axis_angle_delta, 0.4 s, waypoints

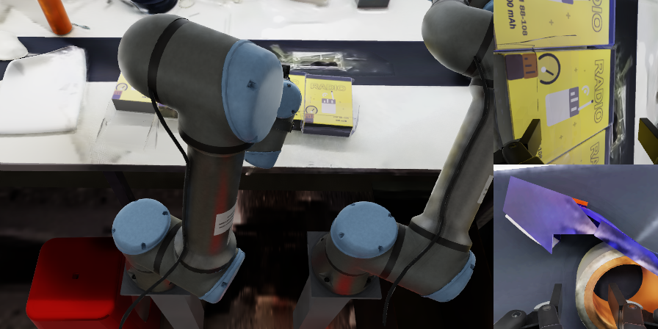R 669 -661 44, 0 1 -100, -6 -100 -1, 45. L 453 -79 116, 70 -5 -71, 71 -6 70, 87. Camera -330 9 997, 53 0 -85, 1 -100 0

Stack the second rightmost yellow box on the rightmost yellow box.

right position: 0.0 0.0 2.0; rotation: -0.20 -0.23 -0.95 0.4; gripper: 6.5
left position: 0.0 0.0 0.0; rotation: -0.28 -0.32 -0.91 0.4; gripper: 8.7
